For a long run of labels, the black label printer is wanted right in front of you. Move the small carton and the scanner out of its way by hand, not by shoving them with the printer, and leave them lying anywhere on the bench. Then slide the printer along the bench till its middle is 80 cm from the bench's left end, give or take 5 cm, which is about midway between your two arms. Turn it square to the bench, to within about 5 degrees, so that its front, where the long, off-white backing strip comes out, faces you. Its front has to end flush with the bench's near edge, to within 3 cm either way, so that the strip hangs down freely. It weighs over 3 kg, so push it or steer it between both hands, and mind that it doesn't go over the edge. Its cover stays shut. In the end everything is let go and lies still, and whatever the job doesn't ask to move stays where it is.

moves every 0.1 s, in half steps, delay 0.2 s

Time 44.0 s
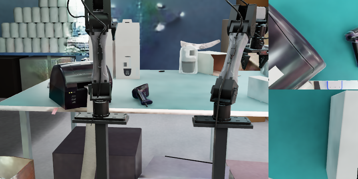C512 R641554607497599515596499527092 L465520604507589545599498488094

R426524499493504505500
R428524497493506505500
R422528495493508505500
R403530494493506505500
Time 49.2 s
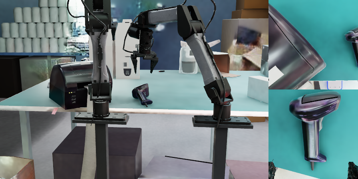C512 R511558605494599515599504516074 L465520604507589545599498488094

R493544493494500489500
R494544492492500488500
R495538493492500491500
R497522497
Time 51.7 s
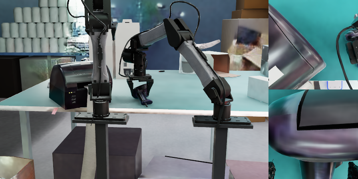C512 R508587607501600501598499517074 L465520604507589545599498488094

R515538495492500501500
R515532495493500499492
R517526493493500499492
R515522495493500499484
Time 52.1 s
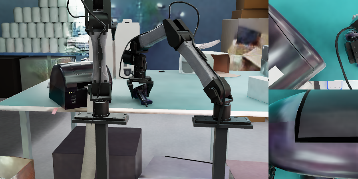C512 R508589607501600501598499518071 L465520604507589545599498488094

R515520495493500499484
R514520496494500500484
R514520496494500500484
R512516495494500500484
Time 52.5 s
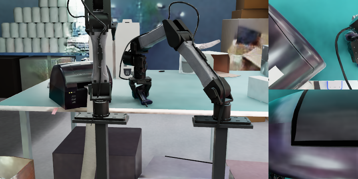C512 R508590607501600501598498518048 L465520604507589545599498488094

R505508497496500502484
R501506496496500502484
R503506497497500500492
R503506497497500500492
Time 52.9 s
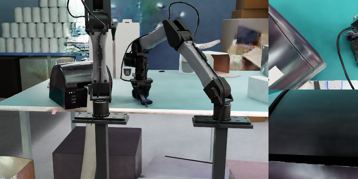C512 R510591606502600499598499517037 L465520604507589545599498488094

R503504497497500500492
R503504497
R503504497
R503504497
R503504497
R503506497
R503504497
R503504497
R503504497
R503504497
R503506497
R503506497
R503504497
R504476498 L483506498500492494500
R505446497 L467510498498484490500
R528432498 L459516495498480485500
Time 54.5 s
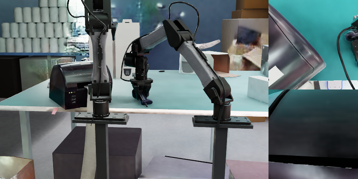C512 R510591606501600499598499518037 L465520604507589545599498488094

R545424510509502505490 L459516495499480483500
R556418512512504505490 L463516497499482483500
R569418510515504508490 L467514498499482483500
R570426509516502509490 L467514501499482483500
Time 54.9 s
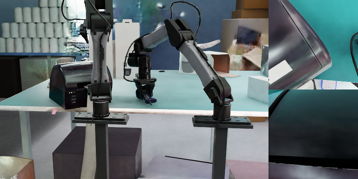C512 R518589604504600491599497516037 L457522603507590544600492501094

R577440504513502506490 L466516502499482483500
R550448507513500506490 L478514504499488486500
R550452507514500505490 L476514503499486486500
R557452505514500505490 L472514502500484484500
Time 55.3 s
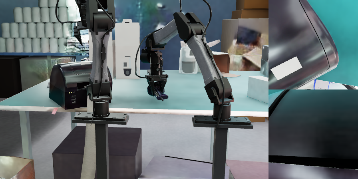C512 R531585603503600491599498513037 L451524602508589544598486511094

R575450503514502505490 L463518502499480483500
R554448511516500506490 L476516503499486486500
R553450510514500505490 L476516503499486486500
R557454508514498505490 L470516500499484483500
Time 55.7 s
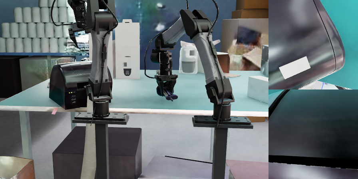C512 R543585601502600491599498510037 L446526602509589544596480520094

R572458503513500503490 L462518501500480482500
R554456508516500503490 L473516503499486486500
R554456508516498503490 L476514503500486484500
R560458508516498503490 L472514502500484484500
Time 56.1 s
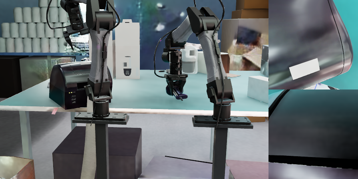C512 R552584600502600491600499509037 L441527601510589545593476527094

R578460505514500502490 L462516501499480483500
R557460511516500500490 L475512502499486486500
R554460508516498500490 L473510503502486486500
R563462508516498500490 L470508503502484486500
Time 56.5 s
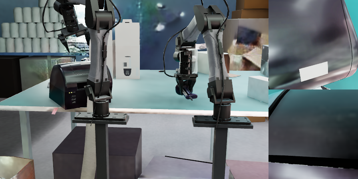C512 R565584599500600491600501506037 L435530601512589544588470537094

R578462505514500499490 L462510501502480483500
R560462511514500499490 L472508505501484487500
R556462509514498499490 L471504506503484487500
R566464507514496499490 L466500505503482487500
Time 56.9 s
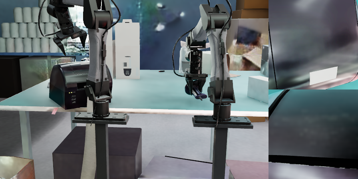C512 R576583598499600491600502504037 L430533600514589544582465545094

R581464505515498498490 L456502504503480487500
R560464508515498498490 L468498506504484490500
R557464508514496496490 L468494506505484491500
R566464507514498496490 L462494507506482490500
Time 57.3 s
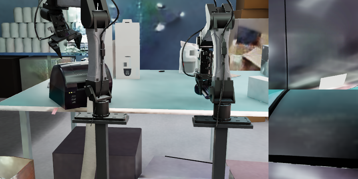C512 R587583597498600492600503502036 L425535599516589543576461552094

R584464505514500496490 L455496506505478488500
R563464508512498495490 L465496506504484490500
R561466509512496495490 L466496508504484490500
R569466510512496495490 L462496507505482488500
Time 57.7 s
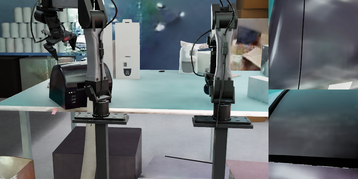C512 R598583595496600492600503499036 L420537599516588544569458559094

R587466510514498494490 L455500503503478487500
R566466516514498494490 L468498503504484490500
R555490522512496492490 L460500502503480487500
R552516522511496494490 L449500503503474484500
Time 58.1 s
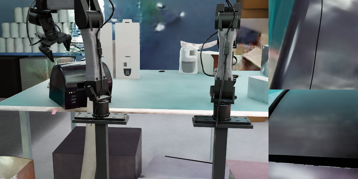C512 R607583593496600493600504498036 L415538599517588545562455564094

R542514519508498494490 L456500501503478487500
R524516506 L459506501502476483500
R507518507 L455506503503474481500
R503516505 L448514505502468480500
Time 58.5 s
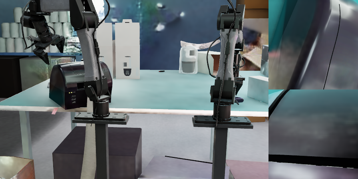C512 R615587595497600497600503499036 L408540598518587546550452572094

R503512503 L449522503501466477500
R503504505 L456522507501464477500
R505504510 L455520508502464480500
R505504507501500496536 L462524509502462480500
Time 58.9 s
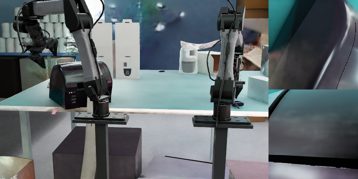C512 R615591595497600497600503500036 L401545598520586547533449579094

R505502507501500496536 L467528511503462479500
R503498505501500496521 L478536510501462474500
R503494505 L489550506498462469500
R503466505 L499558507497462468500
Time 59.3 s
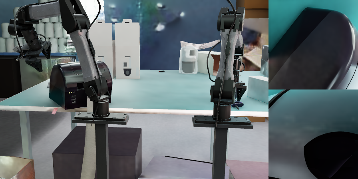C512 R615592595497600497600503500071 L396549600517584551515447583094

R503438505 L502560507498462469500
R506410511504500496500 L507554507497464470500
R514386526512500492500 L512548508497468473500
R516380530518500489500 L515542508497470476500
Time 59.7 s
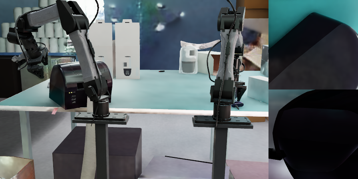C512 R614589592494599491600506500071 L395558601518583552494448585094

R521382524518500489500 L519540509499474477500
R521392516514500491500 L519534509499476480500
R523404510514500491500 L519524512502480483500
R522414509514500491500 L519516512502482486500
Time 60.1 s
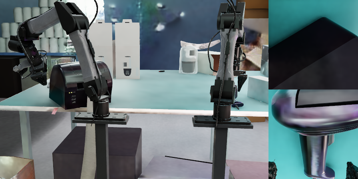C512 R614576594495600493600505500071 L396566601518583553477451584094

R519426509514500491500 L516508509502486489500
R519432509514500491500 L516506509501488490500
R516436506512500489500 L513502509502490494500
R516438506511500491500 L513502509502492494500
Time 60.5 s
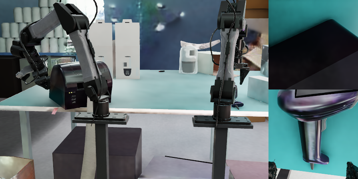C512 R616569594495600494600505500071 L397570602519582553468454583094

R516438506512500489500 L513500506502492494500
R516440506512500489500 L510498506504492496500
R516442503511500491500 L512498508504492496500
R516442503511500491500 L512496508504492496500
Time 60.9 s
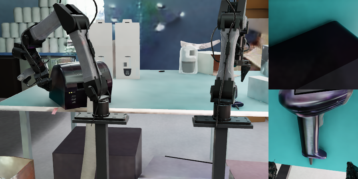C512 R617566593495600494600505500071 L398572603519582554464455582094

R514448505514500491500 L510490506503496497500
R510454506512500489500 L509486505
R509458505511500491500 L506486505
R507458507511500491500 L506486505
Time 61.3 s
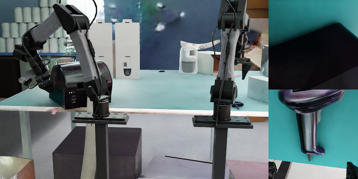C512 R618564593495600494600505500071 L399574603519582554461456581094

R507458507511500491500 L506484505
R507458507511500491500 L506484505
R506464505509500492500 L506486505
R504478501507500495500 L503490503
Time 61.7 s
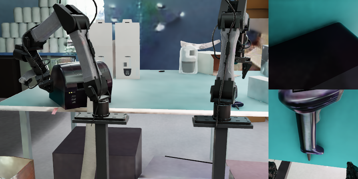C512 R618563593496600495600504500071 L399574603519582554460456581094

R503494500 L504496501
hold
hold
hold
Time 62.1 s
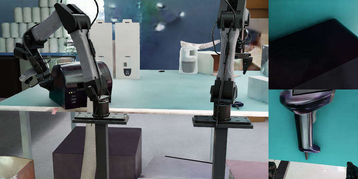C512 R619559594499600499600501500071 L400572604519581555461455580094

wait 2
L510500506
L521500516
L525498517501502499500
L525496514503502497500
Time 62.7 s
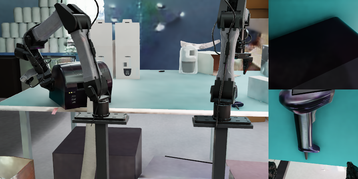C512 R619559594499600499600501500071 L401572604519581555461455580094

L545490519506510487500
L565484526510516480500
L587474534515522471500
L613464541519526463500
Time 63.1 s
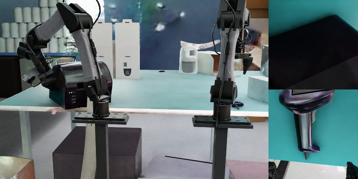C512 R619559594499600499600501500071 L402572605517582554461455580094

L631460552522534458500
L648456559524540455500
L644456561527540454500
L634460560530536457500
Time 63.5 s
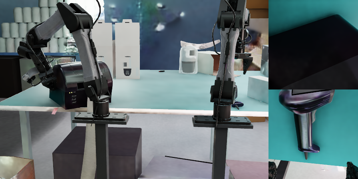C512 R619559594499600499600501500071 L403571604518583552460458581094

L500500500500500500500
L500500500500500500500
L510500504
L511500502
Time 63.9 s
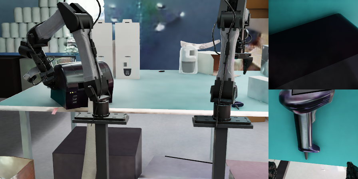C512 R619559594499600499600501500071 L404571604519583552461458582094

L510500504
L510500504
L538492512509508490500
L566484522517514483500
L571484523519516482500
L595476531521522470500
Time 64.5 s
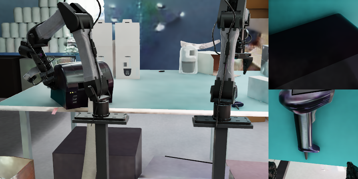C512 R619559594499600499600501500071 L404571604518583552461457582094

L621466538523528459500
L637462547524534455500
L635462547526534456500
L648458556528540453500
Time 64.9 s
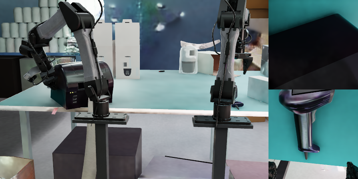C512 R619559594499600499600501500071 L405571604518583552461458582094

L639460557530538454500
L632460556530536457500
L638462564530542457500
L630464562529540459500
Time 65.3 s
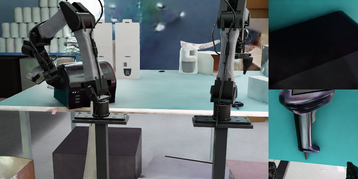C512 R619559594499600499600501500071 L409570605523583551463460583094

L640466571529546459500
L631468566529542459500
L640470571526546459500
L630472562526540459500
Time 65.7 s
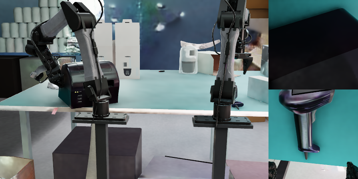C512 R619559594499600499600501500071 L414569608528583549468460586094

L500500500500500500500
L500500500500500500500
L509500502
L510500501
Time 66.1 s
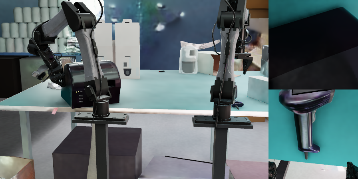C512 R619559594499600499600501500071 L414568608528583548469460587094

L509500502
L507514501507498501500
L506526500516496506500
L520524502511498499500
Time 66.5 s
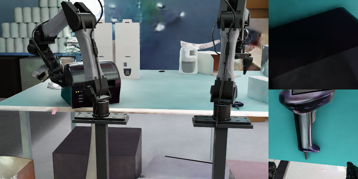C512 R619559594499600499600501500071 L414569608527583549470459586094

L533516502504502490500
L553506504502508480500
L571500510504514474500
L597490514506520466500
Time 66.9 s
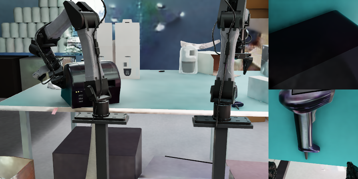C512 R619559594499600499600501500071 L414570609522581554471452583094

L621480517510526455500
L639476524513532452500
L655470530514538448500
L649472534517538451500
L644474534518536452500
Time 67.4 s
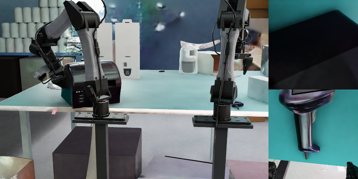C512 R619559594499600499600501500071 L415569608523582552470455584094

L649476543520542453500
L640476541519540455500
L650478548519546455500
L644478545520544453500
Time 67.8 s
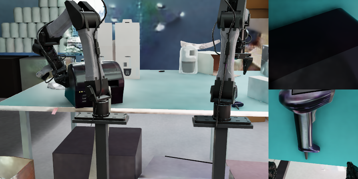C512 R619559594499600499600501500071 L420569609527582550472457586094

L653480550520550453500
L641482543519544455500
L652482549519550455500
L644482542519546455500
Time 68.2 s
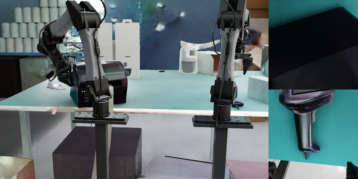C512 R619559594499600499600501500071 L425568612532583546478459588094

L657484543517550454500
L500500500500500500500
L500500500500500500500
L500500494
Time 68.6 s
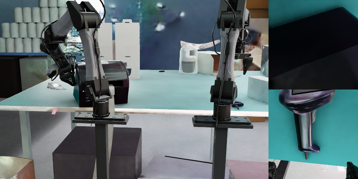C512 R619559594499600499600501500071 L427568614533583545482459589094

L501502493
hold
hold
hold
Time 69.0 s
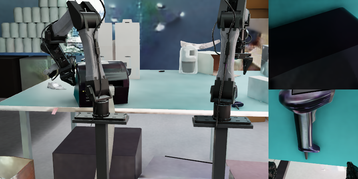C512 R619559594499600499600501500071 L427568614533583545482459589094

hold
hold
hold
hold
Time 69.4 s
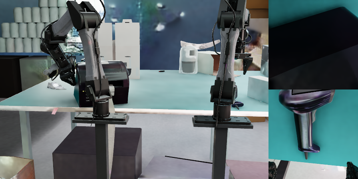C512 R619559594499600499600501500071 L427568613534583545481459589094

hold
hold
hold
hold
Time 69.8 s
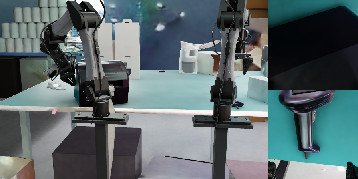C512 R619559594499600499600501500071 L427568613534583545482459589094

hold
hold
hold
hold
